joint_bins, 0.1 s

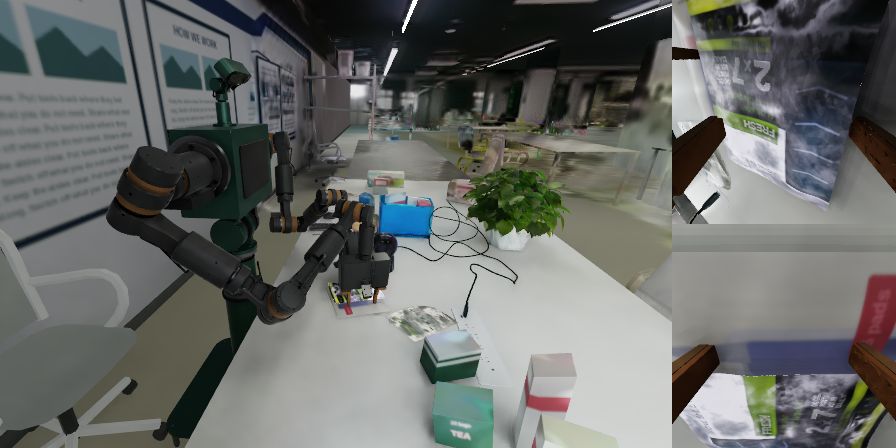R joints 144 -93 32 81 49 -108 -41, 425 -150 21, -3 8 -100, -95 -30 1, 72. L joints -98 -118 145 -97 2 96 105, 392 -52 33, 17 -48 -86, -26 82 -50, 72. Camera 429 -985 567, -9 94 -34, 100 10 0

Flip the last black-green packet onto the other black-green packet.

128 127 128 128 128 128 129 255 128 128 128 128 128 128 128 254
